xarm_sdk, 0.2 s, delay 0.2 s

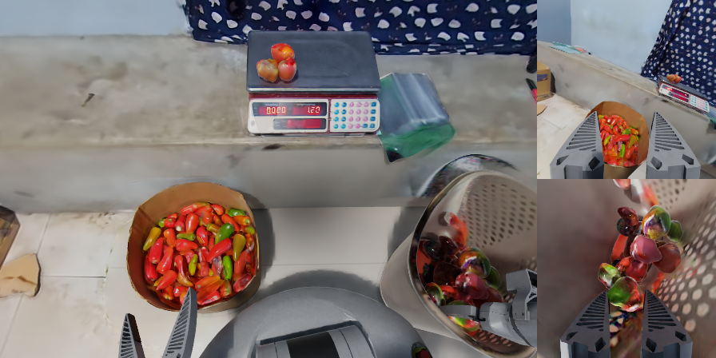R 200 -393 321, 8 9 -99, -51 -85 -12, 78. L 336 261 542, 93 0 -36, 12 -94 31, 119. Base. Camera 264 78 1117, 45 -9 -89, -19 -98 0
right.set_servo_cartesian([200.2, -393.4, 321.5, -173.0, -1.4, -30.9])
right.set_gripper_position(550)
left.set_servo_cartesian([335.7, 261.4, 542.3, 139.1, -61.3, 44.6])
left.set_gripper_position(844)
base.move(0.0, 0.0, 0.0)

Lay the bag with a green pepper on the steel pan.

right.set_servo_cartesian([202.2, -395.7, 355.2, -173.0, -1.2, -31.0])
right.set_gripper_position(502)
left.set_servo_cartesian([335.7, 261.4, 542.2, 139.2, -61.3, 44.6])
left.set_gripper_position(843)
base.move(-0.2, -0.1, 0.0)
